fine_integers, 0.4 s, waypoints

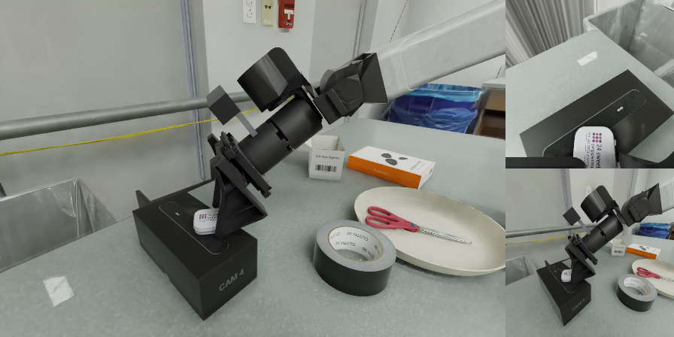R 520 360 94, 49 63 -60, 79 -62 -1, 70. Camera 280 565 317, 59 -69 -42, -76 -65 0
51974,35993,9426,-22535,-10920,-11126,7030

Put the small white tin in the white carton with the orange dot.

52297,35747,8840,-22823,-10804,-11234,7168
